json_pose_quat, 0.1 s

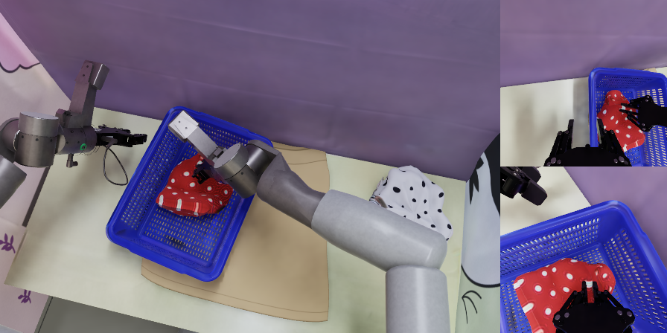R 460 210 70, 26 46 -85, 88 -48 0, 9. L 460 360 155, 49 -31 -81, -14 -95 28, 40. Camera 113 7 1063, 35 9 -93, 25 -97 0
{"right": {"position": [0.460, 0.210, 0.070], "rotation": [0.137, -0.829, -0.489, -0.235], "gripper": 0.009}, "left": {"position": [0.460, 0.360, 0.155], "rotation": [0.155, 0.952, -0.030, 0.263], "gripper": 0.040}}

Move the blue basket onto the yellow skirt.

{"right": {"position": [0.463, 0.210, 0.066], "rotation": [0.137, -0.829, -0.489, -0.234], "gripper": 0.000}, "left": {"position": [0.460, 0.359, 0.155]}}
